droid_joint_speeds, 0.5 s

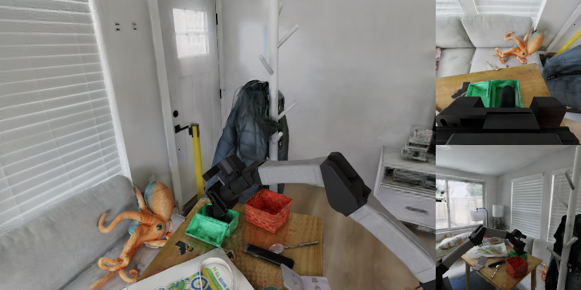R joints -8 145 128 -26 -3 -5, 629 -77 56, 72 -4 -69, -3 -100 2, 35. Camera 215 578 623, 49 -79 -36, -86 -50 -6

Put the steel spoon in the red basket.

[-0.01, -0.03, 0.01, -0.02, -0.01, 0.01, 0.46]
